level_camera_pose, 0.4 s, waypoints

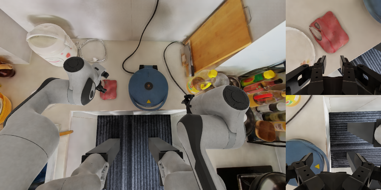R 253 614 57, -1 100 -2, -2 -2 -100, 85. L -218 733 205, 0 100 1, 83 1 -56, 30. Camera 921, 6 97 22, 100 -6 0
R563654264499600498498498400085 L446683301500600501583501444030

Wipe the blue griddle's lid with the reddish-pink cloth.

L448706312500600500599500490030
